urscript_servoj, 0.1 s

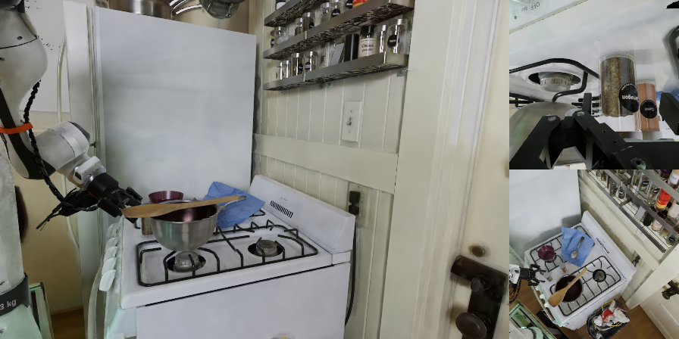R joints 2 -9 56 -155 -54 120 143, 331 185 56, 57 -57 -59, 72 70 1, 66. Camera 62 -640 340, 64 75 -16, 76 -65 4
servoj([0.0292, -0.1593, 0.9828, -2.6976, -0.9428, 2.0898, 2.4891])
rq_move(61)

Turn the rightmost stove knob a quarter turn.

servoj([0.1987, -0.3527, 0.9699, -2.7371, -0.7087, 2.0540, 2.3473])
rq_move(62)
